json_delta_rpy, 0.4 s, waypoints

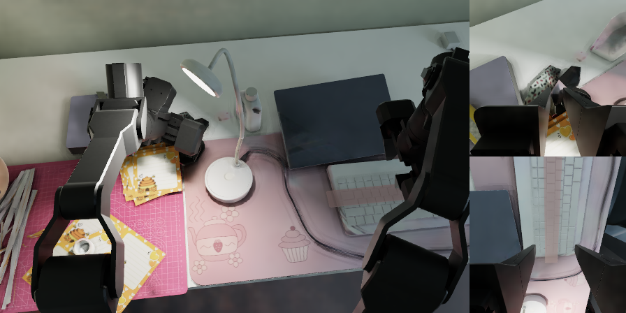R 339 -344 121, 0 -1 -100, -100 1 0, 52. L 521 55 69, 53 -32 -78, -51 -86 0, 13. Camera 46 -23 773, 48 -5 -88, -11 -99 0

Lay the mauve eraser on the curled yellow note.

{"right": {"position": {"x": -0.1, "y": -0.1, "z": 0.1}, "rotation": {"roll": 0.0, "pitch": 0.0, "yaw": 0.1}, "grip": 0.61}, "left": {"position": {"x": -128.3, "y": 79.2, "z": 2.5}, "rotation": {"roll": 0.3, "pitch": 0.3, "yaw": 19.1}, "grip": 0.00}}
